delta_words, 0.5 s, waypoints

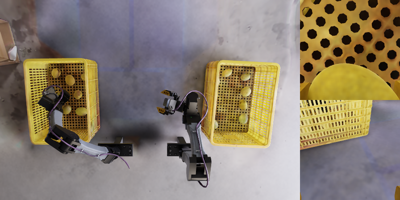R 58 1187 -170, -90 35 24, 26 1 96, 75. L -577 1424 -174, -21 93 30, 79 -2 61, 65. Camera 1500, 0 99 -14, 100 0 0

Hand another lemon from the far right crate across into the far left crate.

R tipaway 0 open 1 L left 4 down 30 away 4 tipaway 1 ccw 3 tipleft 1 close 6
